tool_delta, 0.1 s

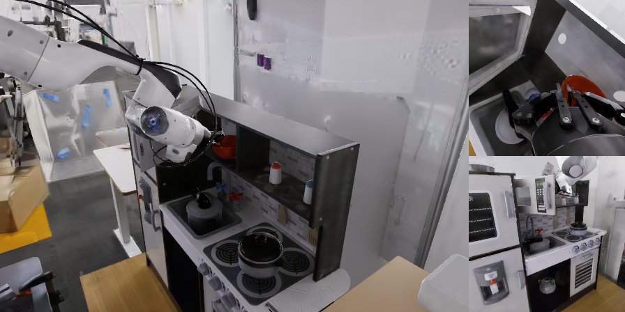R -64 378 977, 36 48 80, 89 -44 -14, 12. Camera 638, 0 40 92, 100 0 0

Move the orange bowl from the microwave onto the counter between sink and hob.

R502497494501501500488
